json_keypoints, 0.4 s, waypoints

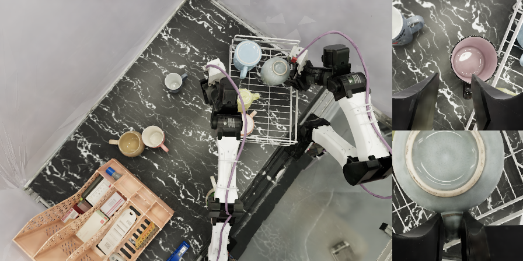R 210 -383 158, 70 11 -71, 16 -99 0, 17. L 407 -187 167, 66 -44 -60, -52 -85 5, 37. Camera 278 68 1057, 9 -10 -99, -78 -62 0
{"right": {"points": [126.8, -396.9, 243.2, 207.4, -365.1, 158.2, 213.3, -401.4, 158.2]}, "left": {"points": [327.2, -133.8, 239.5, 391.9, -211.1, 168.3, 421.8, -162.2, 165.6]}}

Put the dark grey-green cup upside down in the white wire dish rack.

{"right": {"points": [128.4, -396.1, 246.8, 212.3, -371.3, 164.0, 215.8, -391.6, 164.0]}, "left": {"points": [335.2, -142.2, 210.3, 405.0, -214.9, 138.9, 433.7, -164.1, 139.0]}}
